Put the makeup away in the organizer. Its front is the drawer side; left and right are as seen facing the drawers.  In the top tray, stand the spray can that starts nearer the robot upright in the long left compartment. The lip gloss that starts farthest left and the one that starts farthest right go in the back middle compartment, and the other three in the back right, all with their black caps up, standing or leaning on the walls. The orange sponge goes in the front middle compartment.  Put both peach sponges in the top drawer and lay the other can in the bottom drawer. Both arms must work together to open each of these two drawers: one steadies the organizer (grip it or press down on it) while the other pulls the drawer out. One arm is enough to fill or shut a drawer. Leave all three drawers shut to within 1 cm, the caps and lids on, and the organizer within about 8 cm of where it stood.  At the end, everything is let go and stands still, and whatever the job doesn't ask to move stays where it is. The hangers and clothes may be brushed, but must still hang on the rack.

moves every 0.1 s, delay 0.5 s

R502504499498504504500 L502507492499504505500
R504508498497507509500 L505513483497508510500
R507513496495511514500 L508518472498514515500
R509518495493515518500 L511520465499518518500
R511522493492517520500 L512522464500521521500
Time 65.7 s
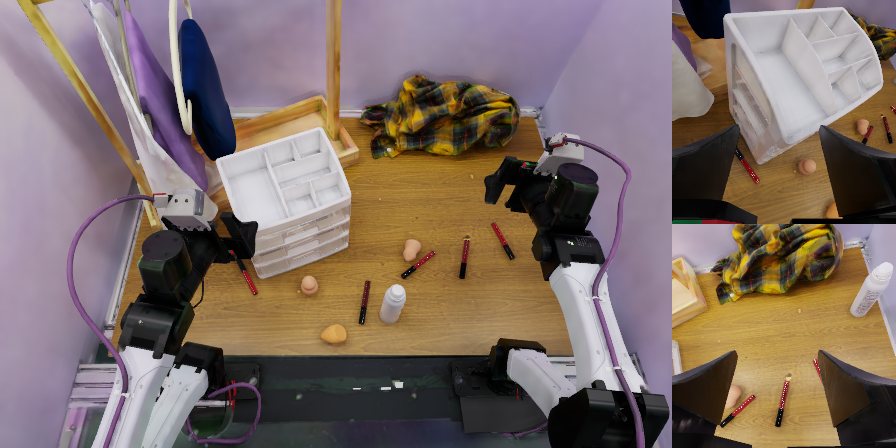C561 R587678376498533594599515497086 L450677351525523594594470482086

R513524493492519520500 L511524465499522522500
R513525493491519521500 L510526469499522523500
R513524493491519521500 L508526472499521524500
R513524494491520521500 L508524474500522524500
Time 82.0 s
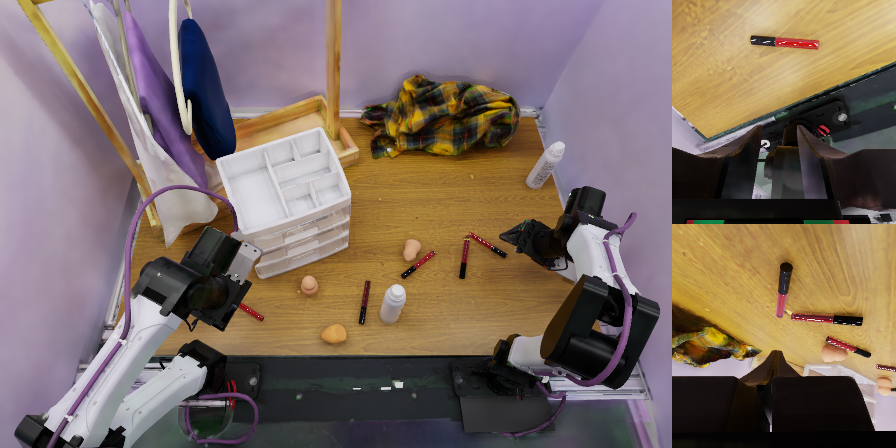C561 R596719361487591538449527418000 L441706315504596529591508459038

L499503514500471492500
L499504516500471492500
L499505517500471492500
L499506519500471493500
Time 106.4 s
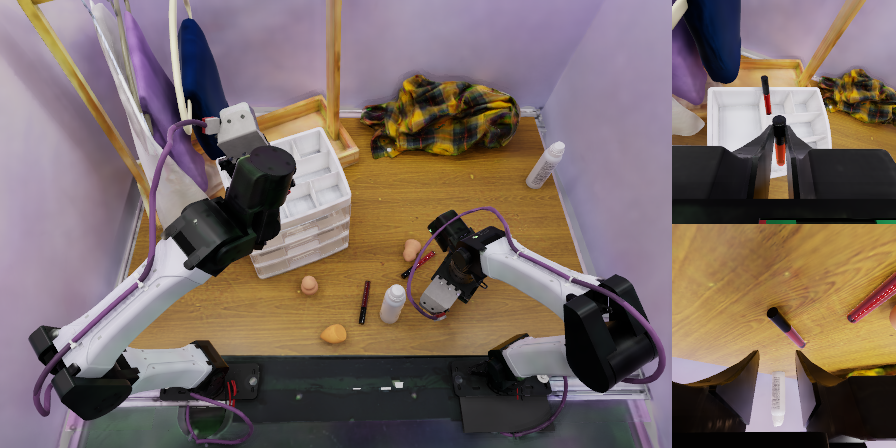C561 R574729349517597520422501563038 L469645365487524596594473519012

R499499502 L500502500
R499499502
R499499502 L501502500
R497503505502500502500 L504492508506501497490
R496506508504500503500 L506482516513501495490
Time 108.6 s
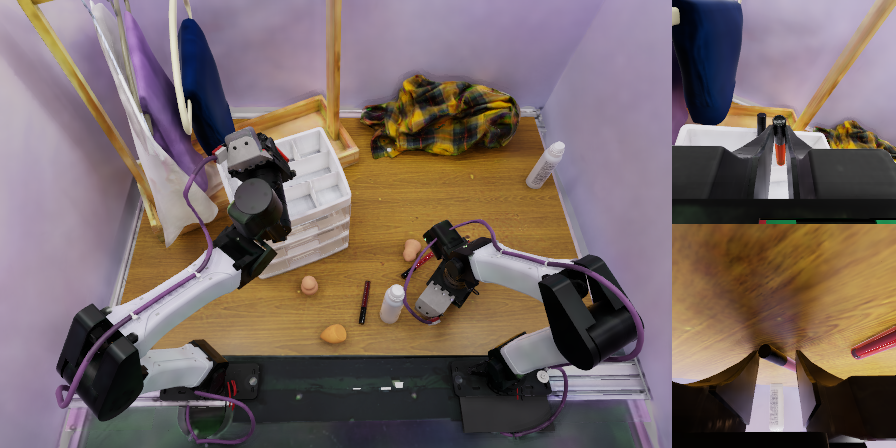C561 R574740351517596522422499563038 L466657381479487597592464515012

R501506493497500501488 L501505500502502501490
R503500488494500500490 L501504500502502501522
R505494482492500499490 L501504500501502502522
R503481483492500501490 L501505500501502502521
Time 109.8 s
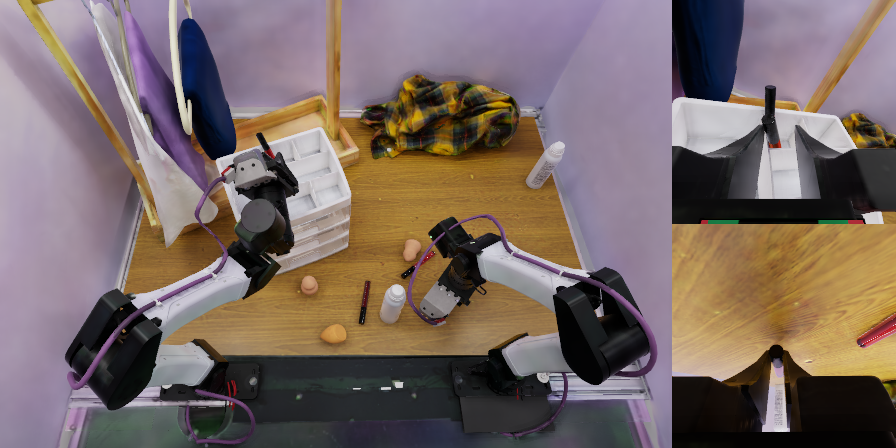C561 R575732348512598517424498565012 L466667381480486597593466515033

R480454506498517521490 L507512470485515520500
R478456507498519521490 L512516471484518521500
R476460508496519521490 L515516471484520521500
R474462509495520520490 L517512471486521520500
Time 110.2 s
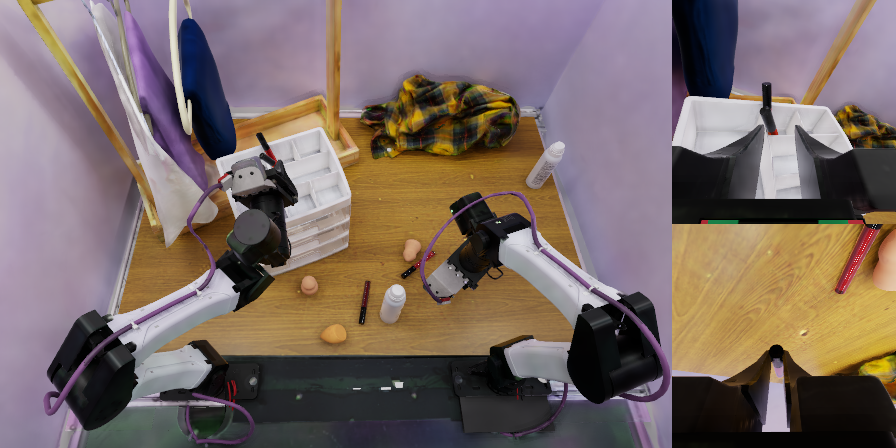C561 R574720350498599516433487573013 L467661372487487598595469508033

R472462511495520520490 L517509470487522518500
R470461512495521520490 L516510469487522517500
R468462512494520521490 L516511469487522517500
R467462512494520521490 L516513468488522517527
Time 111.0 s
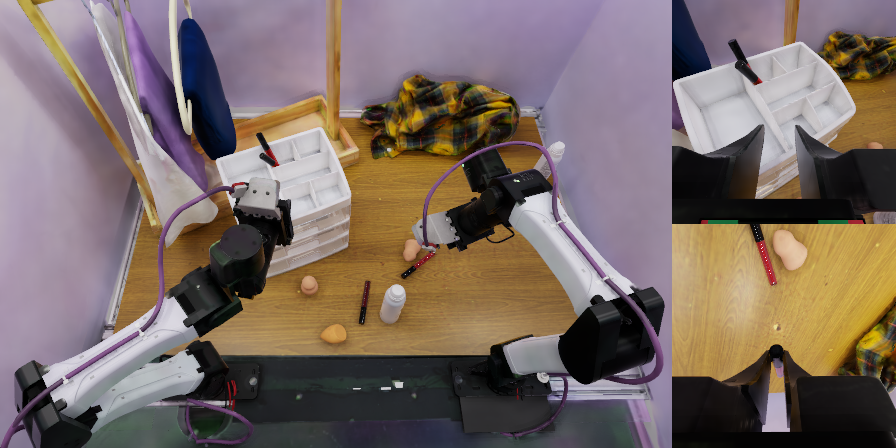C561 R562700359471594517466473590013 L474668356523512597597499477033

R459461514493519522490 L514517469489521515500
R458461514493518522490 L515518469489521515500
R457459515494518522490 L515517470490521514500
R456457517494517523490 L515521470489520515500
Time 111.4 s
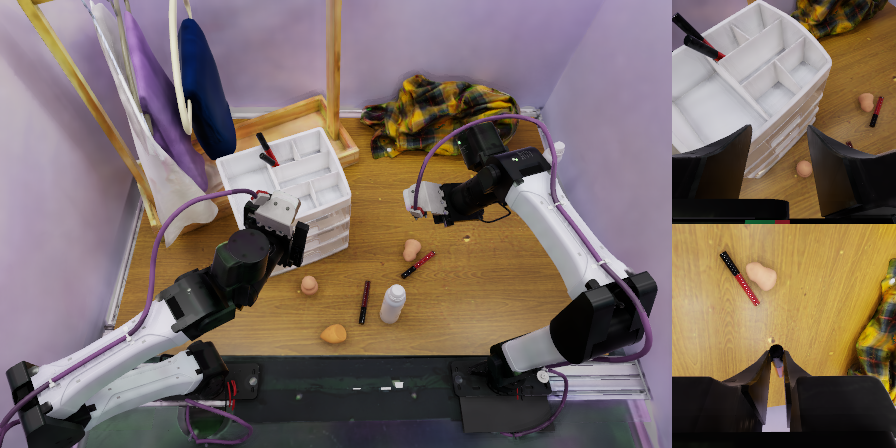C561 R554692364460590519486474596013 L479675347539528588590510457059

R456456518495517523490 L515521470489520515500
R456454520496517524490 L515520470490520514500
R455452521496517524490 L515520471490520513500
R456450522497517525490 L514521472490520513500
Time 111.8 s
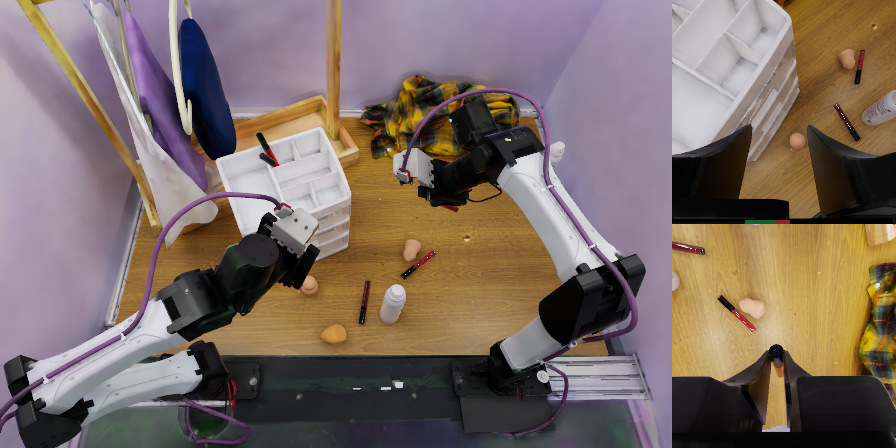C561 R544685370450584520506480598013 L484682338551544574576516438059

R456448522498516525490 L513520473490520513500
R457447522498516525490 L513521474490520513500
R458446522499515525490 L514521474490520513500
R458444522499514525490 L513522475490520513500
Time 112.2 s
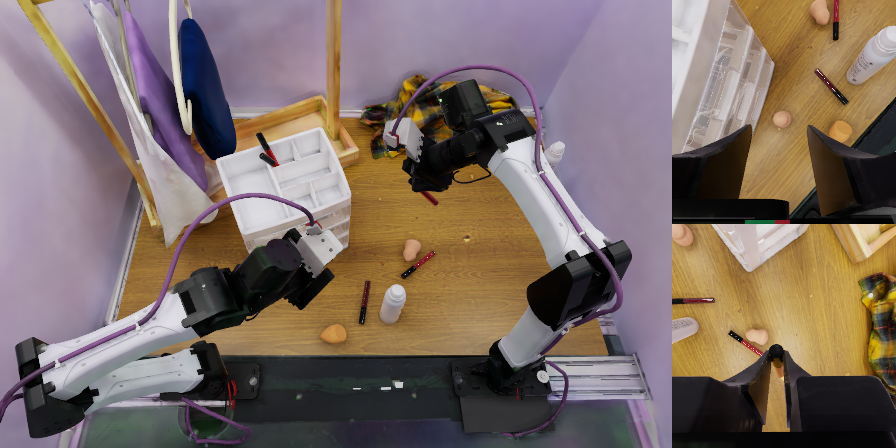C561 R534678375441577523525490596013 L489693330555562557559519422059

R460445521500514525490 L513523476490520513500
R460444520500514524490 L512523477490520513500
R463446518500513523490 L512521479491518512500
R470451515502510520490 L510513484493514508500
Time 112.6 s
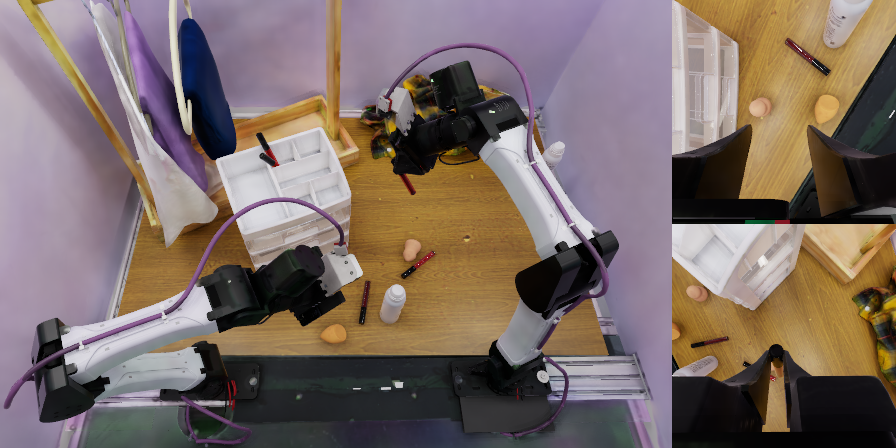C561 R524670381434568530541500591013 L492703323553576538540517410059

R475456514502510518490 L509509488494513506500
R480459512503509516490 L508506491495511504500
R480459512504508515490 L508505492495510504500
R481460511505507514490 L507504492495509504500
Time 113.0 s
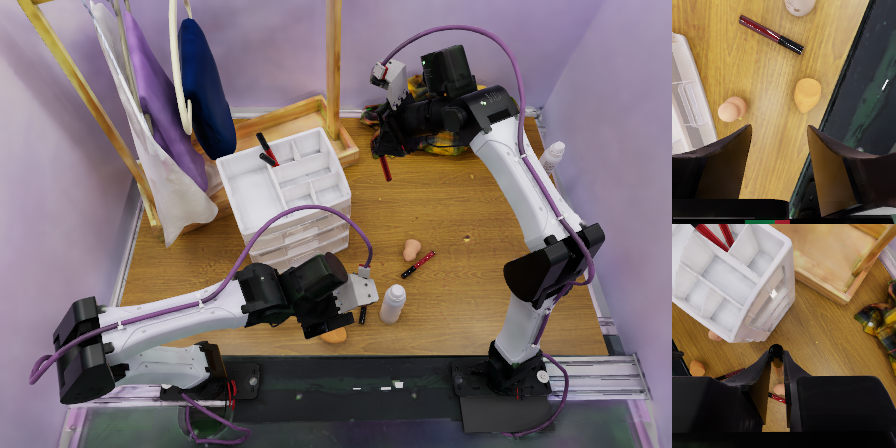C561 R515662387428559536552511585012 L495714316544587519521511403059

R484461510505506512490 L507501493496508503500
R486463509506505511490 L507499495497507502500
R487464508506505511490 L506499495497506502500
R488466506506505510490 L505499496497505502500
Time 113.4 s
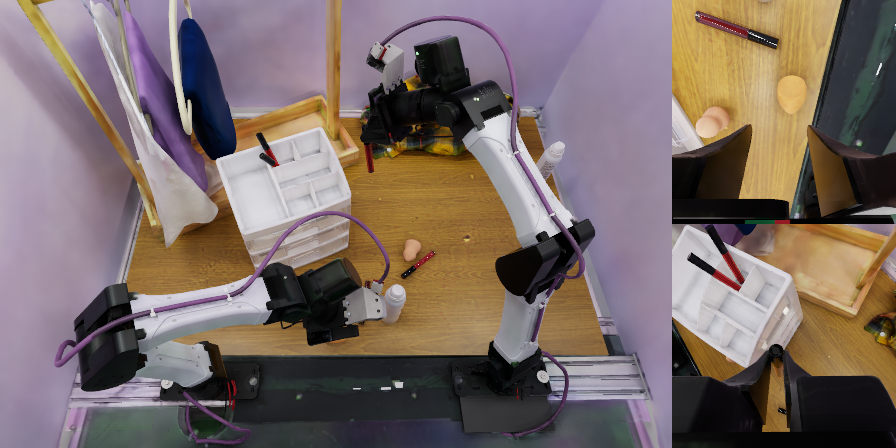C561 R510657390425553540557521579012 L496721313539592509510506401059

R487466506506504510490 L505500496497505502500
R488466506507503509490 L505498497498504501500
R490467506508503509490 L505495497499503501500
R493469505508502508490 L505492498
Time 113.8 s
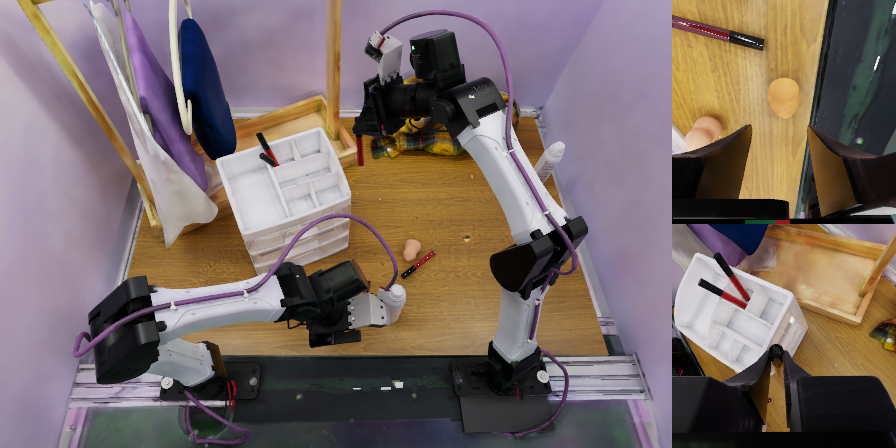C561 R507655392424550543559525576012 L497724312536593503503502400059

R494470504508502507490 L505491499
R494471502508501506490 L505491498
R495472502507501506490 L504491498
R495473501507501506490 L504492498
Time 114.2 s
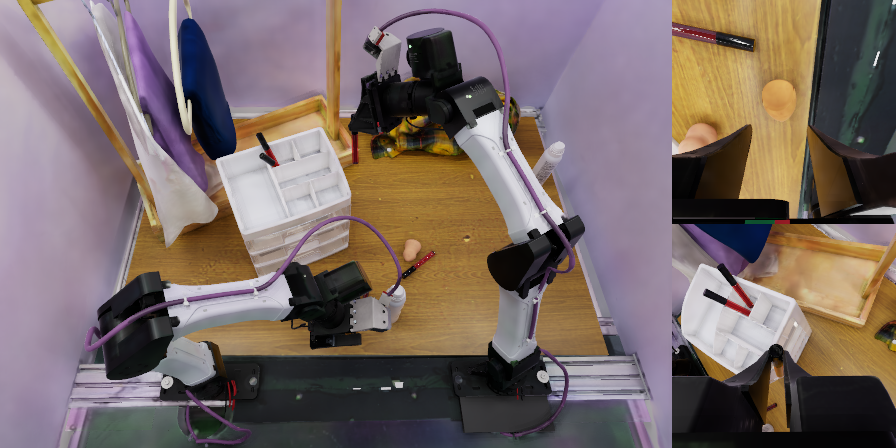C561 R505654392424548544561528575012 L497726311533594500500500400059

R497477501506501505490 L501496498
R499487500504500503490 L498500498
R501492499 L497501499
R502494497
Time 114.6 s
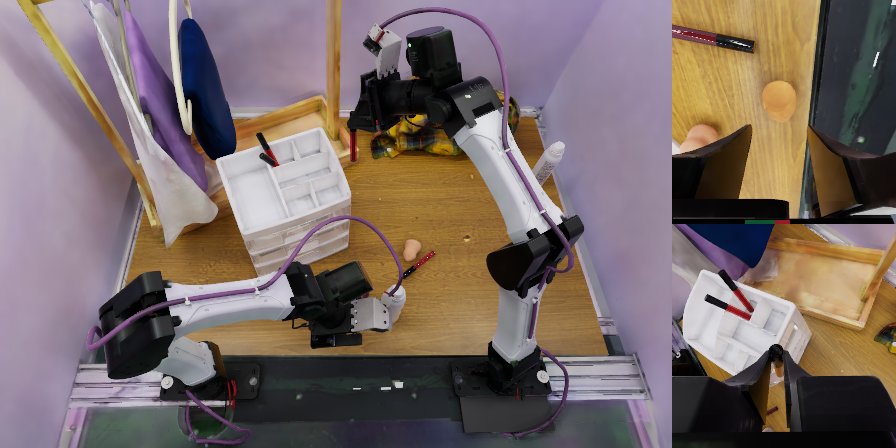C561 R505652393424546545561528574012 L498725311534594500499500400059

R502495497
R502496497
R502496497
R502496497
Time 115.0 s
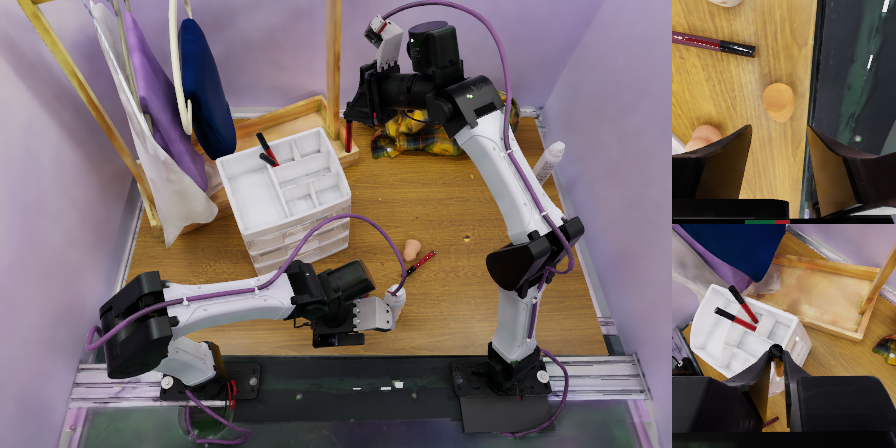C561 R503647394422541548560527575012 L498724311534594500499500400059

R502496497
R501498497
hold
R500502500
R500503500
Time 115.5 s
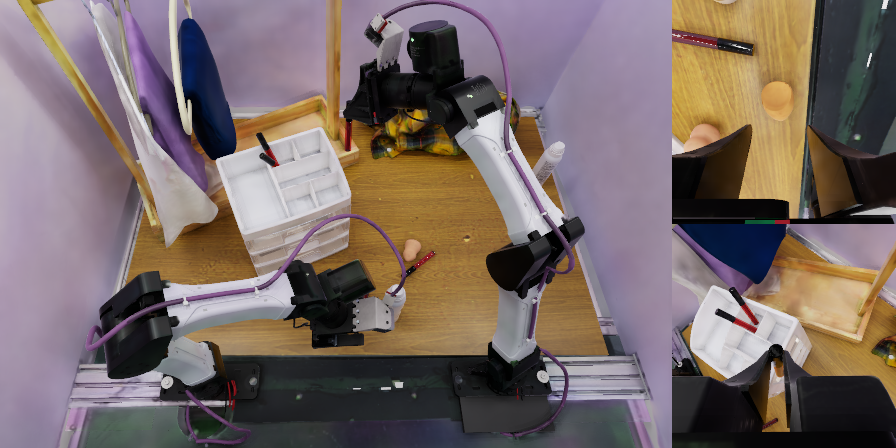C561 R503647394422540548560526575012 L498724311533594499499500400059

R500503500
R500504500
R500504500
R500504500
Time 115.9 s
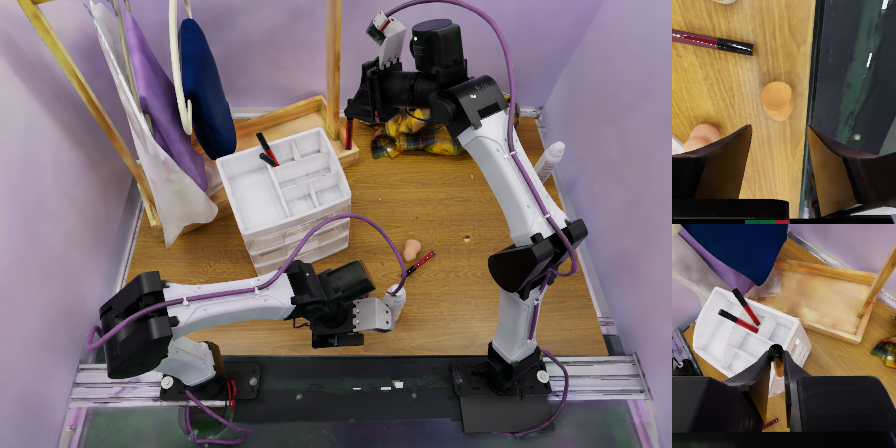C561 R504645393422539549560526576012 L498724311533594499499500400059

R500504500
R500504500
R494500504499501501490 L505504501500502498500
R488496509500501503490 L509507503501504497500
R477494517502501506490 L511514504501505497500
R466499524503501507490 L509521503501506498500
R459511528502500507490 L506527502501505499500
R456516531503501507490 L502530500500504501500
R464520529504502507490 L500527499500503501500
R472520526505502506490 L500523499
R482525520504503505490 L499518498
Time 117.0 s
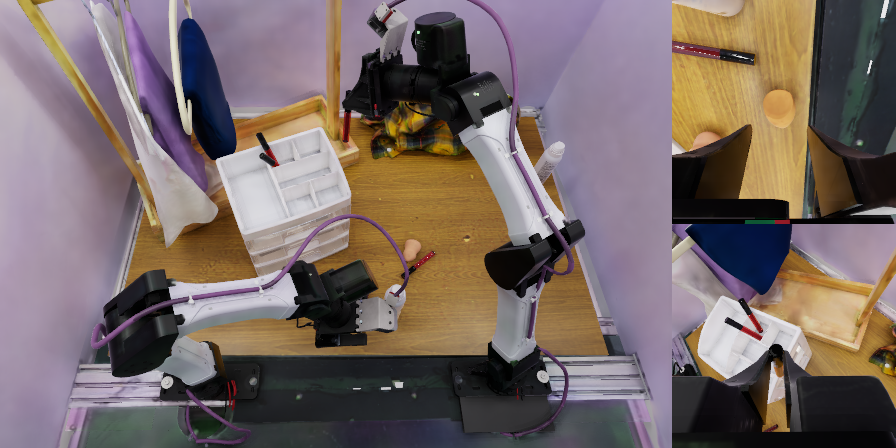C561 R501640395420534550558525577012 L501726312536593499496500400059

R490531515503503504490 L498515498500502501500
R494534508502503503490 L497511498
R498528504503503503490 L497508499
R499515502505503504490 L496506499
